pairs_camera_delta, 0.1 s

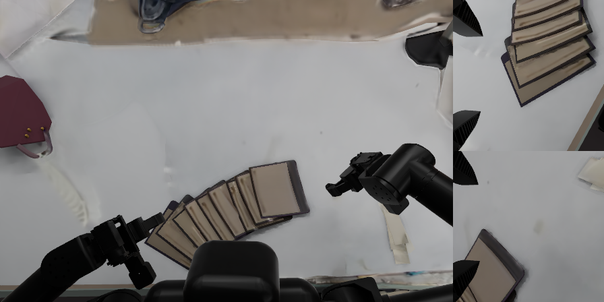R 330 71 1127, -15 8 99, -73 67 -16, 94. L -224 210 1082, 12 2 99, -87 48 10, 94. Camera 1198, -2 -44 -90

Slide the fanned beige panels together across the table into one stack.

R: position x=-11 y=+1 z=+7 rotation rx=-1.6 ry=+0.2 rz=-6.3 | L: position x=+7 y=+14 z=-1 rotation rx=-2.0 ry=+0.0 rz=+6.3
